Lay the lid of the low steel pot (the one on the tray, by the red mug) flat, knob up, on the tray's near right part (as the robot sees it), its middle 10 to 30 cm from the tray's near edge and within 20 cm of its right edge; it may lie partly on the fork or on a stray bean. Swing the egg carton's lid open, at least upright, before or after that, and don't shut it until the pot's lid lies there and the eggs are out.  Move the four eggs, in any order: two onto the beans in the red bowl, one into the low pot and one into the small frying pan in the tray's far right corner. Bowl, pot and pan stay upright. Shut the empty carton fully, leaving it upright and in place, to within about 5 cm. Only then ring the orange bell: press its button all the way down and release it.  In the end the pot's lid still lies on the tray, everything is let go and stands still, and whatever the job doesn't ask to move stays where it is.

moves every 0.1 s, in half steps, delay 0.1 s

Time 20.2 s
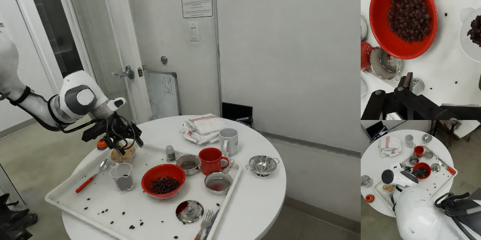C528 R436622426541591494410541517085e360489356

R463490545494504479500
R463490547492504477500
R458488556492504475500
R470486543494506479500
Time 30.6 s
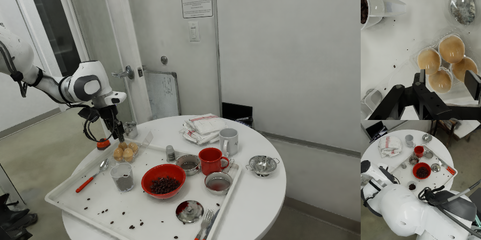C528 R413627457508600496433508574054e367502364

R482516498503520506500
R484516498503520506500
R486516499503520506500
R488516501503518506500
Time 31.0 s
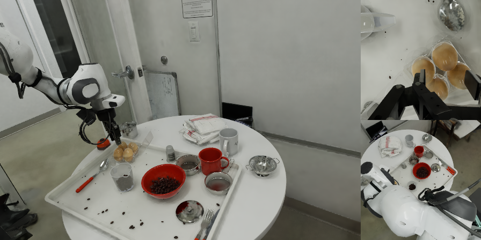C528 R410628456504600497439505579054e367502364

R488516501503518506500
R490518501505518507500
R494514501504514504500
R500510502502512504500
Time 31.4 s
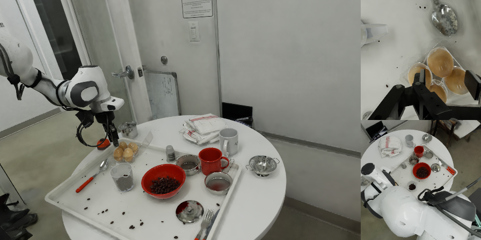C528 R407630456501600499444501583054e366502364

R502506502502508502500
R504504502502508502500
R504504502500506502500
R504504500500506502500
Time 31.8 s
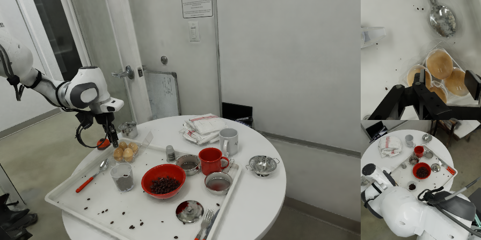C528 R407631456501600500445500584054e366502364

R504504502
R504502502
R502500504
R502500504
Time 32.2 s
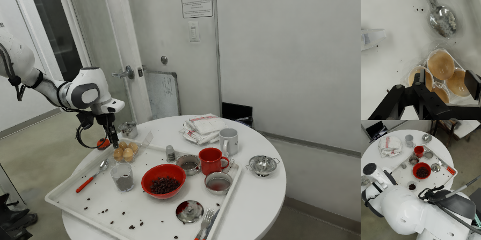C528 R407632456500600500447500585054e367502364

R499498506
R502500504
hold
hold
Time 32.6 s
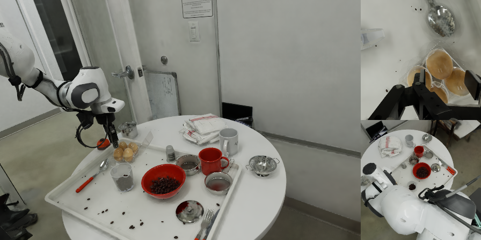C528 R407631456500600500448500585054e367502364

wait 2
R502522500
R502538502
R504548504
R505552509
R507548511
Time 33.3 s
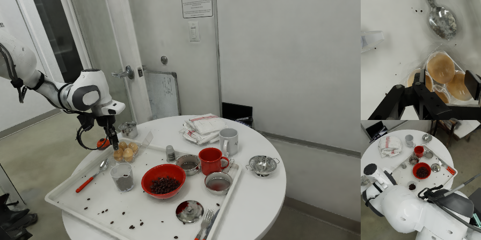C528 R407634456499600499448500585054e368504365

R507540513
R507532513
R505528513
R505528511
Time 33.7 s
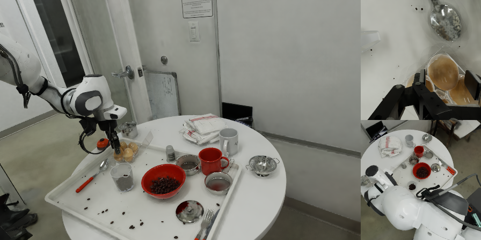C528 R407639456499600499447501585054e369508366

R505528511
R503524510
R503518508
R503514508
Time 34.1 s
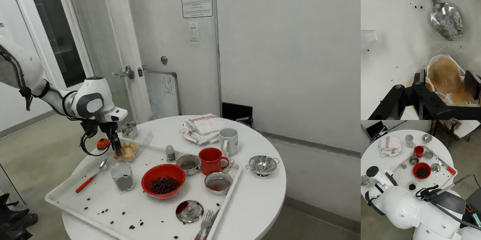C528 R407642456499600499447501585054e369510367

R503510508
R503510508
R503510506
R502510504
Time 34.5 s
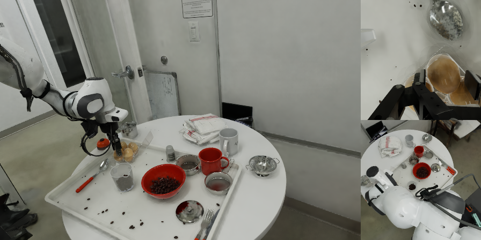C528 R408642457500600499447501585054e369511367

R500508504
R500504502
hold
hold
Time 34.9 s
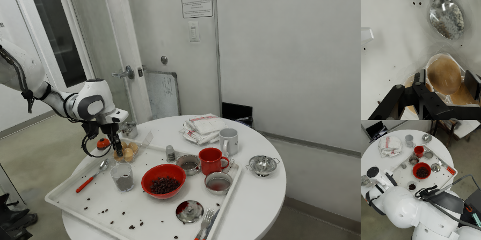C528 R408644457500600500447500585054e369512367

hold
hold
hold
R500496498500500500460
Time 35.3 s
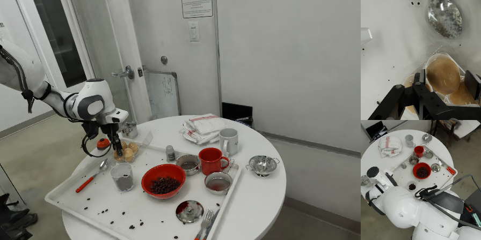C528 R408644458500600500447500585054e369512367

R500494498500500500460
R500494498500498500460
R500494498500498500460
R498450498500498500460
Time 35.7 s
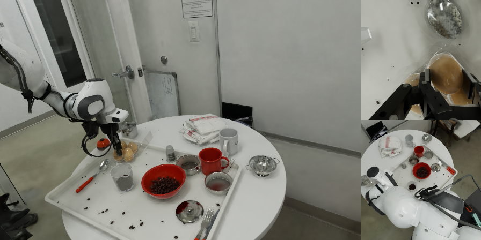C528 R408644458500600500448500585041e369511367

R496406498500498500460
R510372481
R521352456
R532374423492498501490
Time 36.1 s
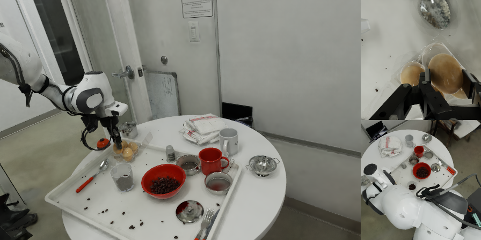C528 R409634461500600504448497585041e369507365

R540404402490498501490
R541432392490496501490
R543454388492494501490
R545464390492494501490
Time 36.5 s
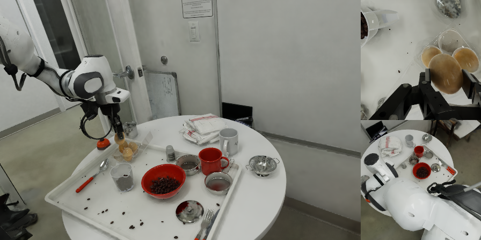C528 R417620453500600503449498586041e371495360

R549468394494494501490
R553470397496494500490
R554474401498494500490
R554476403498494500490
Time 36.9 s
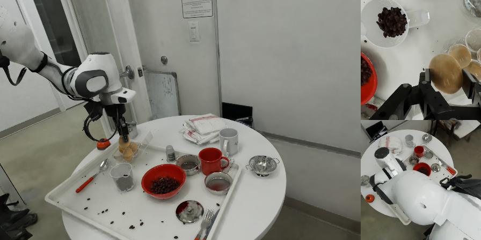C528 R426617441499600501449499586041e374488355

R554480403498494500490
R554484405498494498490
R552486405498494498490
R552492407500494498490
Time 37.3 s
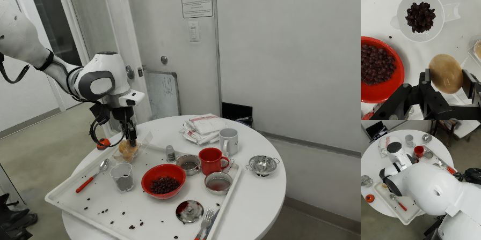C528 R435616431499600500450499586041e377484352

R552494407500494500490
R551496409500494500490
R551502413
R549508416
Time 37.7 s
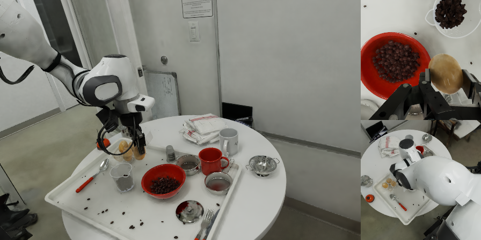C528 R446618418500600500449500586041e382482348

R542512424
R526508442
R516512457
R507518471
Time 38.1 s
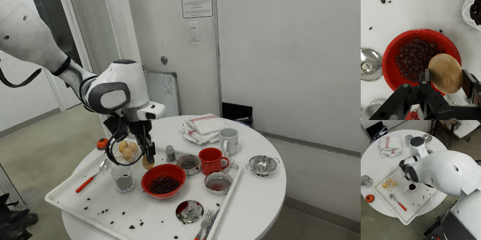C528 R454621407500600499449501586041e386482347

R504522476
R504524478
R506524481
R506520484
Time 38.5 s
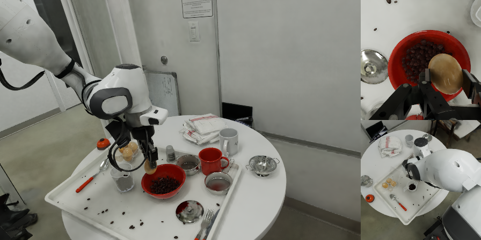C528 R456623404500600500449500586041e388482346

R505518486
R505516486
R507516487
R505516488
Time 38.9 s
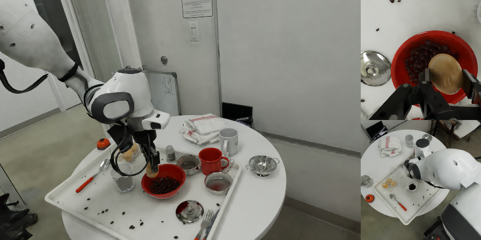C528 R457626402500600500449500586041e389483347

R503510490
R501506494
R498504498
R498502498
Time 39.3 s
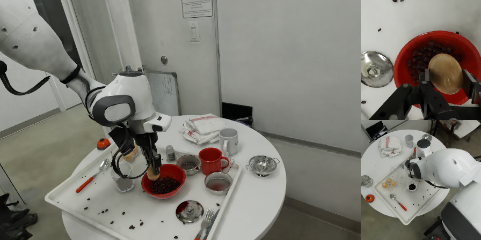C528 R457628401500600499449500586041e390484347

hold
hold
R498500496
hold
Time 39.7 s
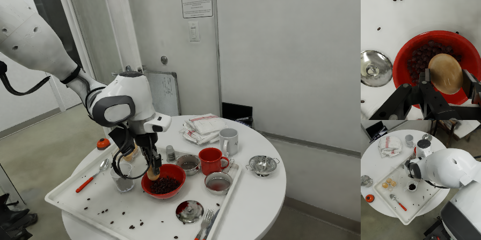C528 R458628401500600500448500585041e390484347

hold
R498518500
R500532500
R500542498
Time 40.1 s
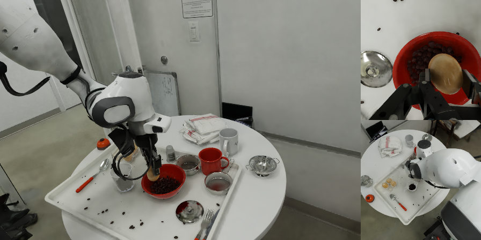C528 R457629401500600500447500585041e390484347

R504546498
R506542501
R508534505
R507526509
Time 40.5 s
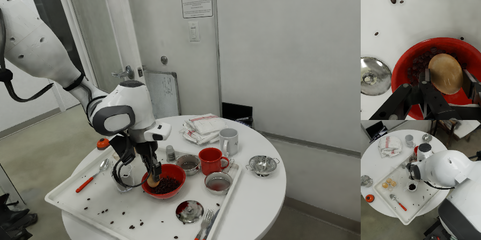C528 R456635400500600500447500585041e392487349

R509522511
R509522511
R509522511
R509520511
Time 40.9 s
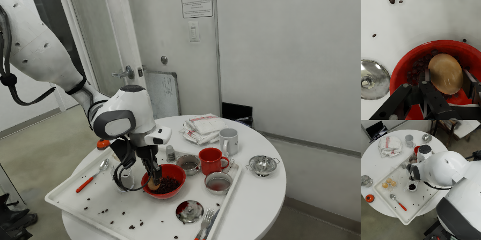C528 R456638399500600500447500585041e393489350

R509514511
R509510511
R509506511
R509504511
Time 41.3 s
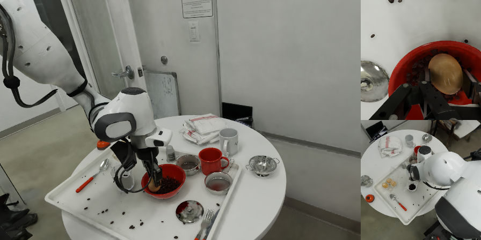C528 R456639400500600500447500585041e393490351

R507504509
R504504504
hold
hold
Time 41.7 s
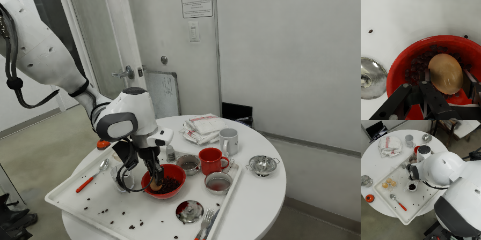C528 R458640401500600500447500585041e394491351

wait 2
R498496500
R498496500
R496496498
R496498498
R498498498
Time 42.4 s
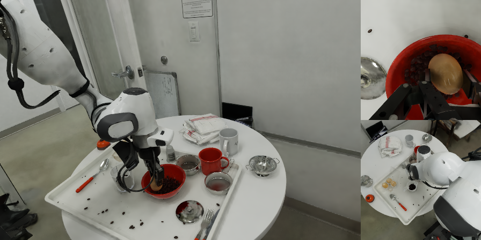C528 R458640401500600500447500585041e394492352

hold
hold
hold
R500494500500500500514
R498492500500500500513
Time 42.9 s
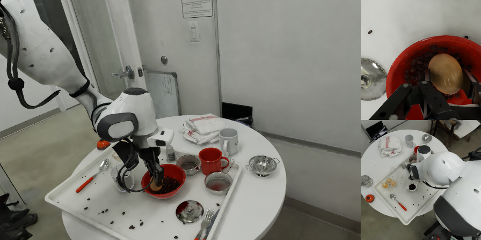C528 R458640401500600500447500585041e394492352

R495450506500500500513
R493406509500500500507
R481398532
R467406549
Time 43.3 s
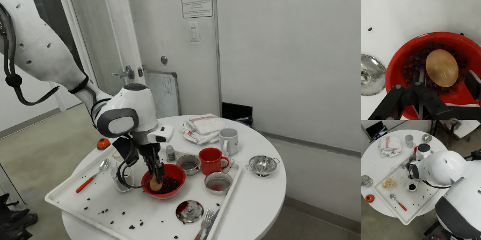C528 R458635403499600501447499585054e393489350

R452428561
R462460542494502497500
R465476545494502495500
R469482549494502495500
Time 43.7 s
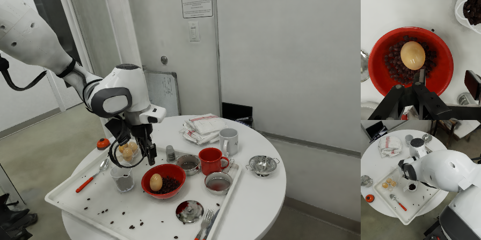C528 R451624412498600503446496584054e388484348

R468480563494502495500
R479484550494502495500
R478488556495502493500
R476494560493502493500
